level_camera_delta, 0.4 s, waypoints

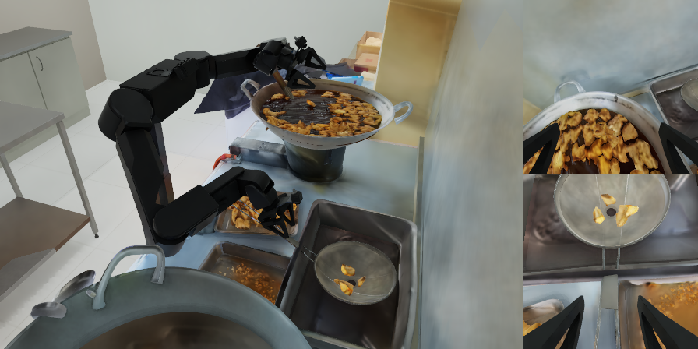R 79 774 847, 55 80 -22, -39 1 -92, 54. L 181 443 1214, 88 35 -32, -43 31 -85, 99. Camera 924, 0 56 83, 100 0 0

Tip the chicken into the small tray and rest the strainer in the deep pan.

R501523502502502506502
